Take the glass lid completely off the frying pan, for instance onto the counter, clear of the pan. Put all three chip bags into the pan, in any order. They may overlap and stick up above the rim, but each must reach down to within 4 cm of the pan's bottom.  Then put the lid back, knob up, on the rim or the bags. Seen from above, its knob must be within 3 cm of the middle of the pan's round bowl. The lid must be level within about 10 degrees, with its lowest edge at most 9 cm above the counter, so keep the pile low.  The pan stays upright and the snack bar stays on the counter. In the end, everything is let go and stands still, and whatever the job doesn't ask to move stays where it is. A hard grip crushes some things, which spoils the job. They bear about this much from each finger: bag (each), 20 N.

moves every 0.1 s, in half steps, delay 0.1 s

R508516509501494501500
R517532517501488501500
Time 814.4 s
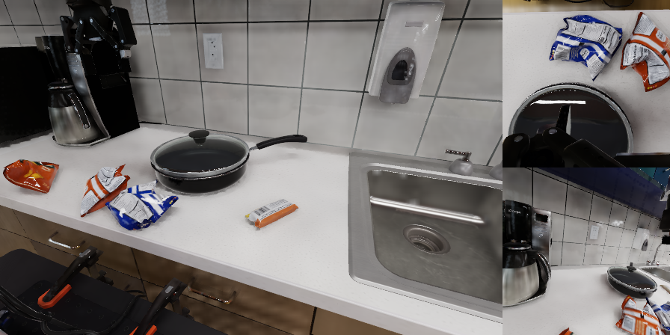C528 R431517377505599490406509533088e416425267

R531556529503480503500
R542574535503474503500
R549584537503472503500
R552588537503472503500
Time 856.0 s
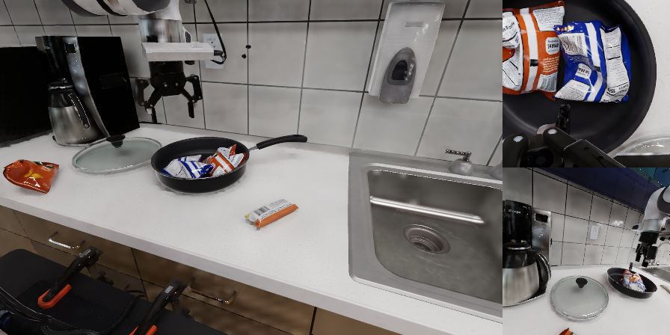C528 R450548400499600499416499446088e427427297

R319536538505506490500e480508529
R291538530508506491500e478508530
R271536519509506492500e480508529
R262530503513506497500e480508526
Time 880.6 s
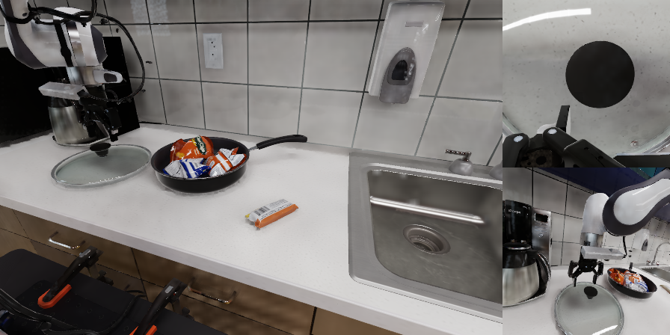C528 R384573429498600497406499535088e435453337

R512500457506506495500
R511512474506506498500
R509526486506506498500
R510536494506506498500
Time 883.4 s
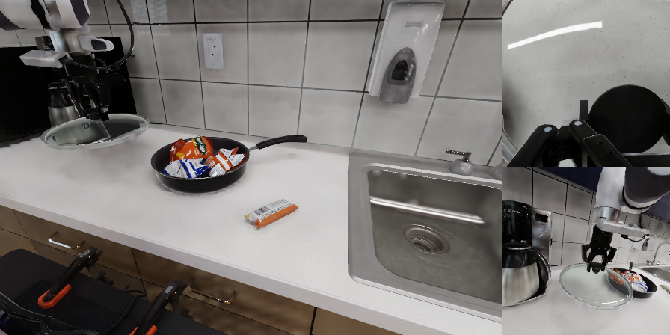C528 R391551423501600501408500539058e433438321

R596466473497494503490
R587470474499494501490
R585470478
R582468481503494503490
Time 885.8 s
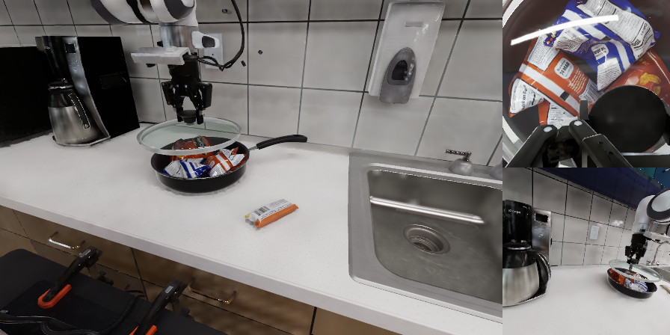C528 R460550410501600498408502540058e441432305

R524466508504494502490
R522466510505494503490
R521466511505494503490
R513466512504494502490
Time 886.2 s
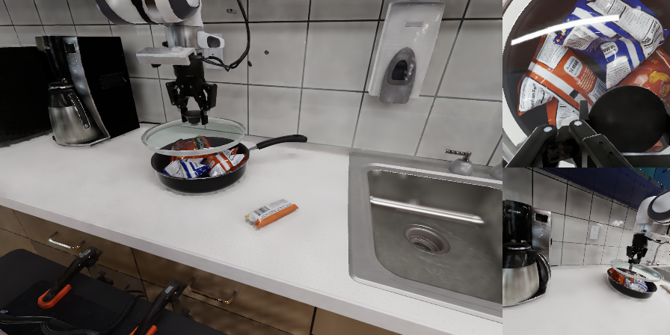C528 R464550409501600498408502540058e442432305

R508466512503494503490
R502466514503494503490
R502466514503494503490
R502466514503494503490
R502466514503494503490
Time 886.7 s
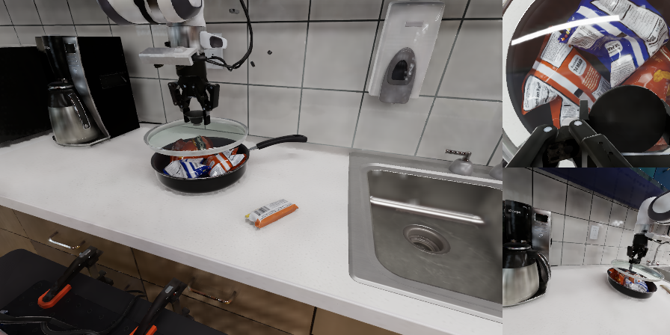C528 R465550409501600498408502540058e442432304

R502470511503494503490
R498478504
R496488498
R496496496
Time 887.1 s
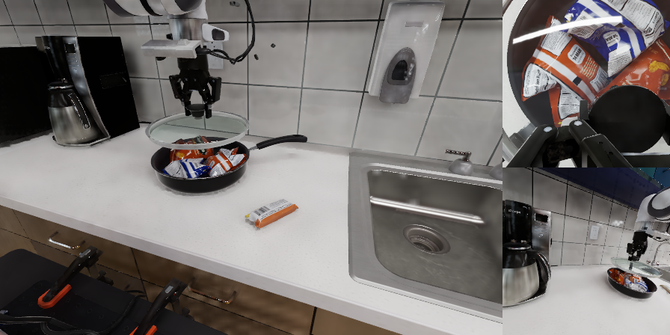C528 R465546411500600500407500537058e442432304

R497502497
R499504499
R500504500
R500504500
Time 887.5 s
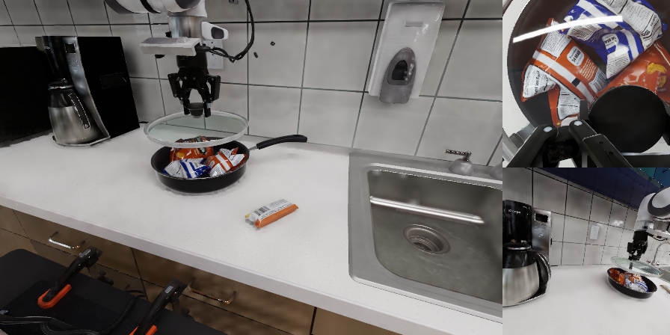C528 R465546411500600500407500537058e442432304

R500520500
R500536500
R501560501
R502578506
R505586509
R506586510
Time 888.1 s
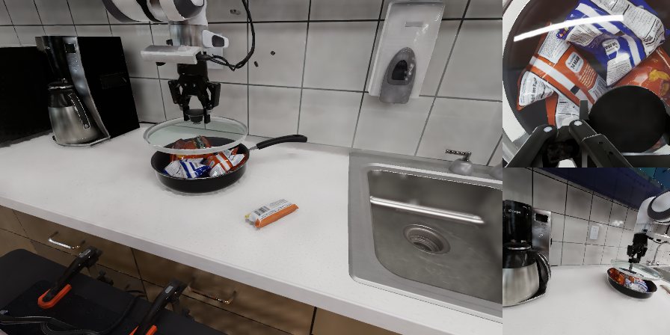C528 R465551410499600498407499536058e444433305

R502572511
R501558513
R498538513
R498524513503502495490
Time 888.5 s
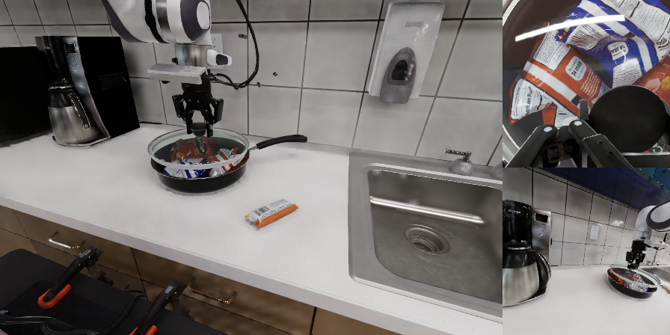C528 R465560410497600498407498536058e449435308

R498516510503502495490
R498514510503502495490
R500514508503502495490
R500514508503502495490
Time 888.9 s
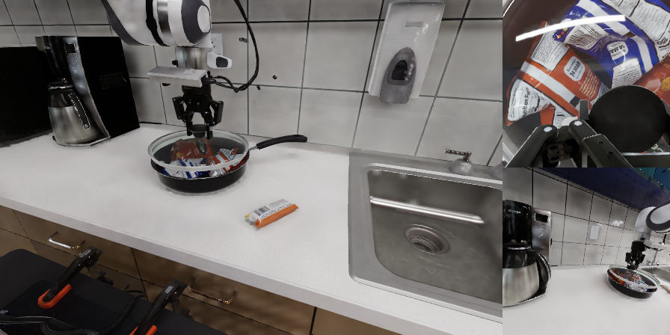C528 R465560410497600499407498536058e449436308

R498520507
R497524503
R499526501
R500524500
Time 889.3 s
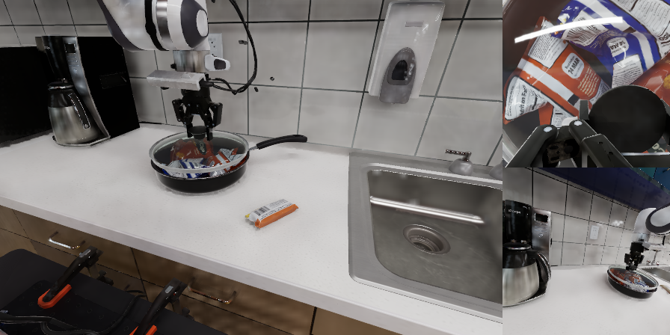C528 R465563411500600500407500537058e449436309

R503518500
R501512499
R501508499
R500506497
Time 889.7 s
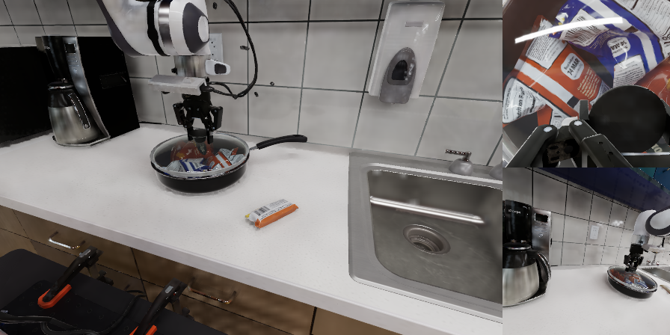C528 R465565411499600500407499537058e450437310

R500504497499500499530
R500504497499500499530
R500504497500500500530
R500504497499500501522
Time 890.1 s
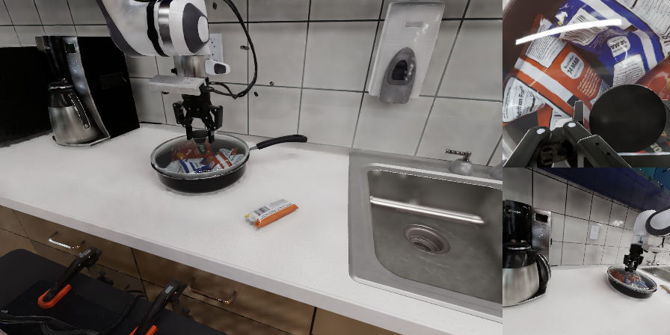C528 R465565412500600500407500537071e450437310

R499494496499500501513
R499484496
R499456496
R499430496
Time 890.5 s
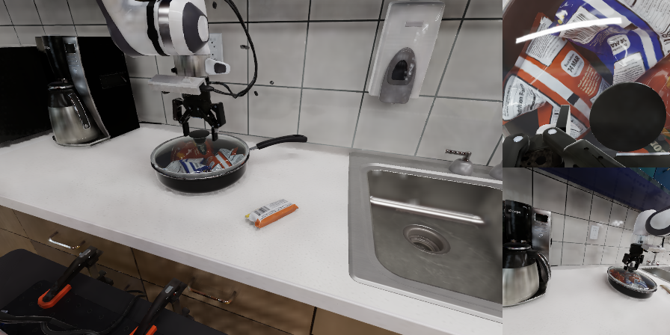C528 R466564412500600501407500537088e450437310

R495404491
R492388488
R492414485
R493448483496496504500
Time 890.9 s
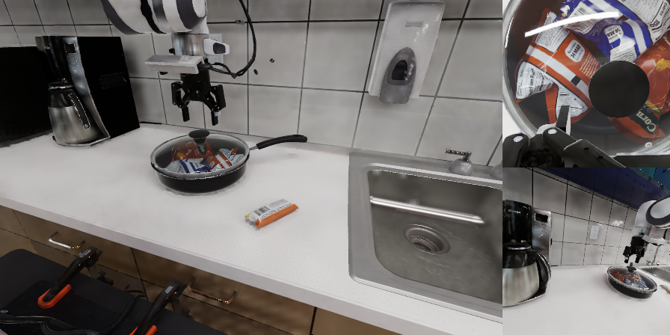C528 R466552413502600501408501538088e445434307

R493480483497496505500
R491500484495496507500
R492506485497496508500
R491506487497496508500
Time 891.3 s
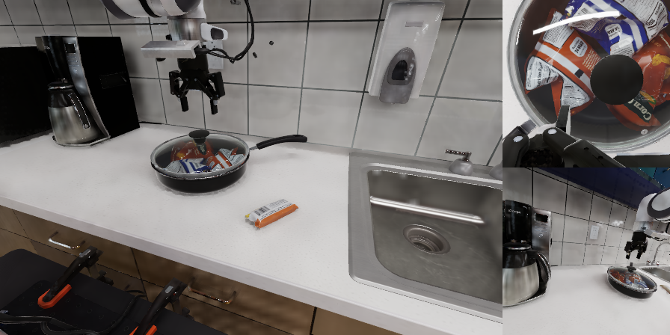C528 R466546413503600501408503538088e442432304

R492504488497498508500
R493504493
R495504497
R496502501
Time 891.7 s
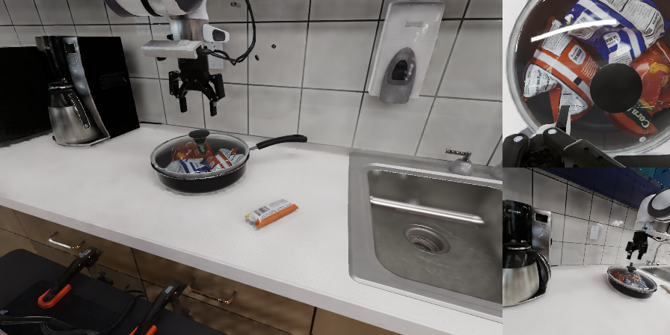C528 R466547411500600500407500537088e442432304

R497502503
hold
hold
hold
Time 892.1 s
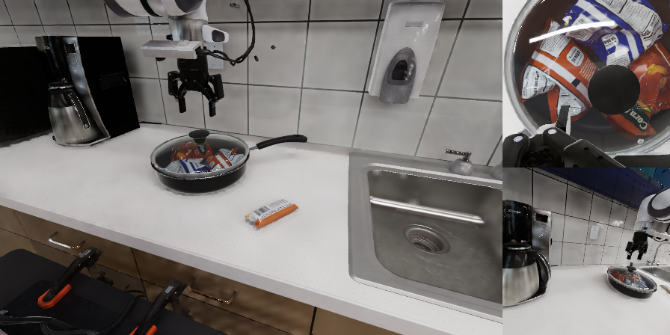C528 R465547411499600500407500537088e442432304

hold
hold
hold
hold
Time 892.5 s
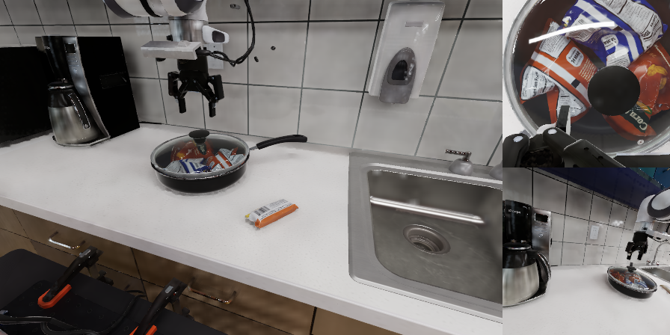C528 R465547411499600499407500537088e442432304

hold
hold
hold
hold
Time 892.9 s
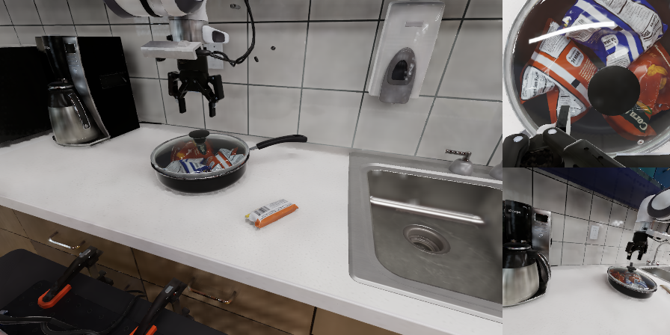C528 R465547411499600499407500537088e442432304

hold
hold
hold
hold
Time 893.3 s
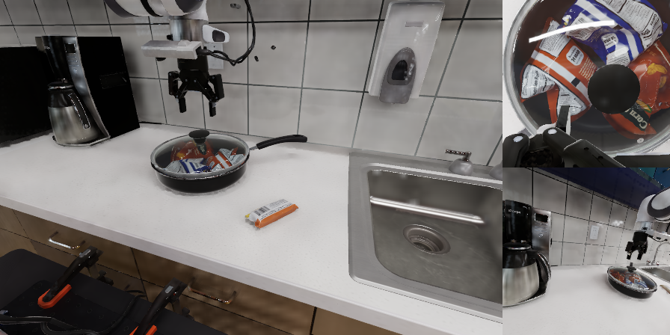C528 R465547411499600500407500537088e442432304

done
